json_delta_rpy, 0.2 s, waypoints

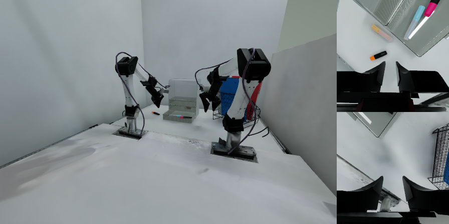R 225 -162 147, 32 32 -89, 70 -71 0, 59. L 338 268 111, 52 -35 -78, -75 -62 -22, 30. Camera -700 -224 399, 89 34 -29, 36 -93 0

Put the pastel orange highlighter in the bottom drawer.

{"right": {"position": {"x": -0.5, "y": 0.1, "z": 0.0}, "rotation": {"roll": 0.2, "pitch": 0.1, "yaw": 0.3}}, "left": {"position": {"x": 18.0, "y": 28.3, "z": 0.3}, "rotation": {"roll": -8.2, "pitch": 11.7, "yaw": 16.8}, "grip": 0.33}}
